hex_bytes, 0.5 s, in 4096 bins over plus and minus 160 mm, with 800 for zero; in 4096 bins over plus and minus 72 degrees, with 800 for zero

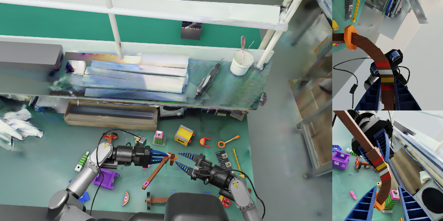R 86 1078 289, -87 18 46, 34 -46 82, 37. L 19 1058 285, 99 10 -3, 11 -87 49, 20. Camera 1356, 2 89 45, 100 -2 0

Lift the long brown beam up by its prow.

7FF80589B7FF8028048B17F78048157F3800801F24
